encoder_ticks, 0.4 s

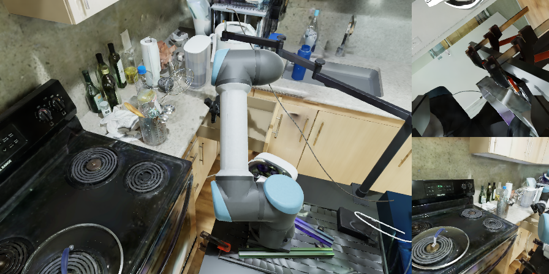R joints -254 -35 68 -46 -82 -52, 398 287 280, -96 -13 -23, 26 -56 -79, 76. Camera -482 92 1109, 68 20 -71, 28 -96 0
-843,1647,2822,1526,1112,1456,76

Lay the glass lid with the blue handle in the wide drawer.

-755,1449,3111,1334,1153,1476,76
